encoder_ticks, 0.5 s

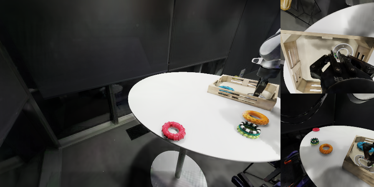R joints -12 16 -23 -129 8 144 -55, 447 -306 24, 0 0 -100, -26 96 0, 23. Camera 282 555 372, 77 -42 -47, -50 -87 -4
1914,2234,1789,578,2141,3683,1423,23

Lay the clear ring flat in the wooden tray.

1913,2235,1790,578,2142,3683,1423,45
